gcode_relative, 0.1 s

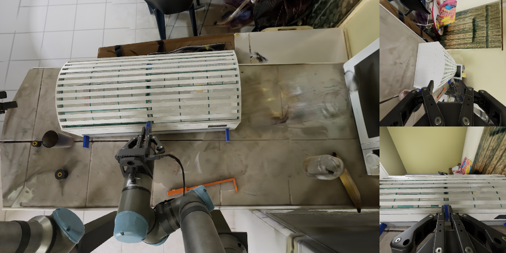R 426 -45 178, 87 3 -50, 4 -100 0, 12. L 522 388 233, 28 -90 -35, 10 -33 94, 70. Camera 295 -217 852, 21 4 -98, 0 -100 -5

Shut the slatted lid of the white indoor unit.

T1 G91 G1 X-15.5 Y-0.4 Z13.0 A-0.1 B0.1 C0.0 S54.3
T2 G91 G1 X0.0 Y0.0 Z0.0 A0.0 B0.0 C0.0 S69.9
